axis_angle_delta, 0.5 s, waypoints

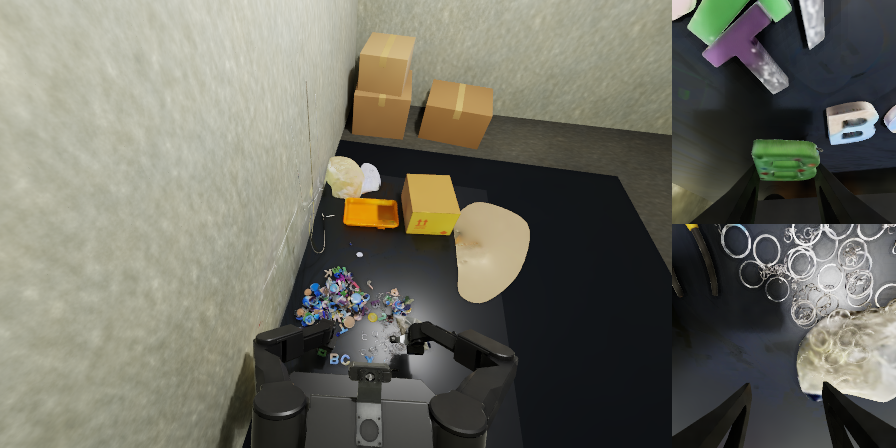R 346 -254 108, -1 -9 -100, 100 -1 -1, 53. L 317 145 56, -35 11 -93, -26 -97 -1, 39. Camera -53 69 1472, 62 3 -79, 5 -100 0

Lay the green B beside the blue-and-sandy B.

right position: 0.0 0.0 0.0; gripper: 5.3
left position: -1.6 -0.4 -2.1; rotation: -0.04 0.18 0.98 14.4; gripper: 2.8
